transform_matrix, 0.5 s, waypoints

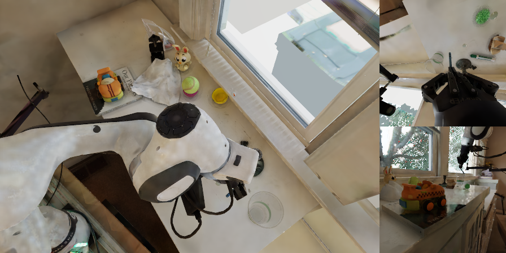R 418 -346 164, 24 -37 -90, 49 85 -21, 7. Camera 203 -356 811, 35 29 -89, 65 -76 1
matrix: -0.839 0.487 0.244 0.418 0.385 0.847 -0.366 -0.346 -0.385 -0.213 -0.898 0.164; gripper: 0.007

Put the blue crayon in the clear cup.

matrix: -0.548 0.786 0.287 0.427 0.676 0.618 -0.401 -0.409 -0.493 -0.026 -0.870 0.191; gripper: 0.000
